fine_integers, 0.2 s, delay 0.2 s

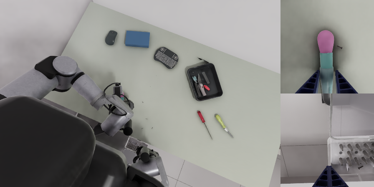R 44 -240 -42, 0 0 -100, 0 100 0, 2. L 229 -13 18, 32 19 -93, 50 -87 -1, 25. Camera 185 -142 885, 15 7 -99, 39 -92 0
4398,-24017,-4160,-22,31411,-30,184,22873,-1321,1786,-28844,-7663,-5524,2538

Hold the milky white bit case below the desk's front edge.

4417,-24036,-4153,-26,31416,-27,0,22720,-1269,1774,-28221,-7385,-7623,2062
